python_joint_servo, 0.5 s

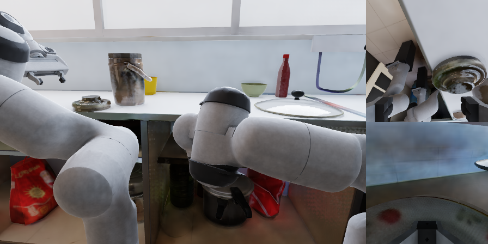R joints -89 -77 111 -107 2 176 130, 649 71 459, 87 -27 -41, -30 -95 -2, 0. L joints -83 -57 89 -63 20 48 -19, 371 650 776, -20 -66 -72, 95 -30 0, 78. Camera -387 71 839, 96 11 -26, 11 -99 0
right.servo_j([-1.556, -1.344, 1.944, -1.868, 0.027, 3.068, 2.261])
right.gripper.move(0.000)
left.servo_j([-1.450, -1.003, 1.547, -1.107, 0.356, 0.835, -0.332])
left.gripper.move(0.078)

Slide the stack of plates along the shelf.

right.servo_j([-1.544, -1.315, 1.969, -1.885, 0.016, 3.043, 2.249])
